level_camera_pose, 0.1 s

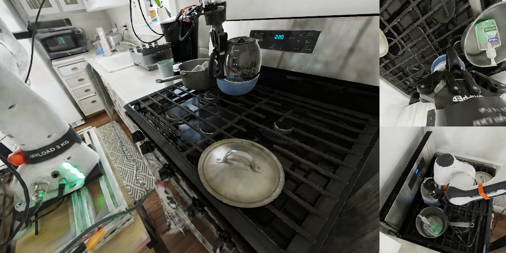R 99 169 627, 12 99 0, -14 2 99, 30. Camera 386, -8 62 78, 99 12 0
R525542407512599500486502599030

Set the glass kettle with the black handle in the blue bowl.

R524543406513599500487501599000
